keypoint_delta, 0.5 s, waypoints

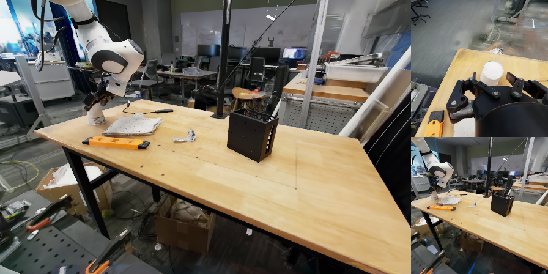R -485 249 770, -69 71 13, 23 4 97, 88. Camera 322, 1 44 90, 100 -3 0

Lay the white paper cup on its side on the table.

R497507501505503537494495481
